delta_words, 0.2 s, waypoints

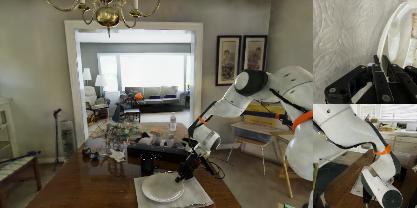R 115 582 814, -68 62 -39, -53 -79 -31, 13. Camera 611, 0 18 98, 100 1 0

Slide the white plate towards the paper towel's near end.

R right 1 up 3 away 3 tipaway 0 close 13
